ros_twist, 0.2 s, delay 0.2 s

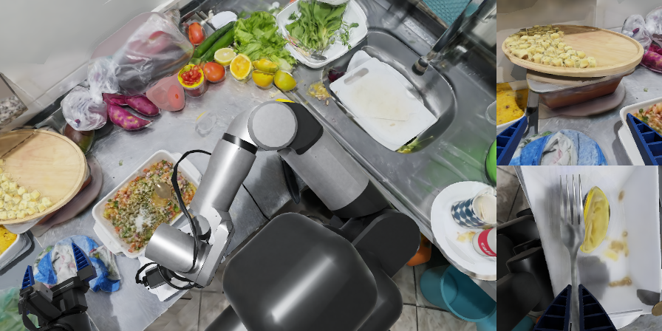R 211 89 89, 4 11 -99, 94 -33 0, 7. L 434 321 163, 93 -24 -28, -25 -97 1, 102. Camera 123 -4 959, 20 -19 -96, -69 -73 0

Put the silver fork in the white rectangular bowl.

right_twist: {linear: {x: 0.003, y: 0.000, z: -0.036}, angular: {x: 0.00, y: 0.00, z: 0.00}}
right_gripper: {position: 0.020}
left_twist: {linear: {x: 0.000, y: 0.000, z: 0.000}, angular: {x: 0.00, y: 0.00, z: 0.00}}
left_gripper: {position: 0.102}
